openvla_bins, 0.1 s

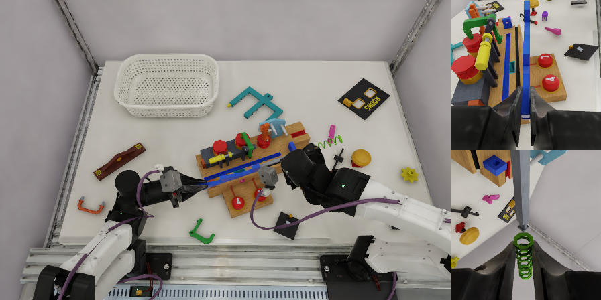R 221 2 868, -4 -41 91, -33 -85 -41, 20. L -60 92 890, 96 -24 13, 27 89 -36, 9. Camera 958, -1 -50 -86

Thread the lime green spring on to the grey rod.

126 128 129 129 127 128 20 128 128 128 128 128 128 0
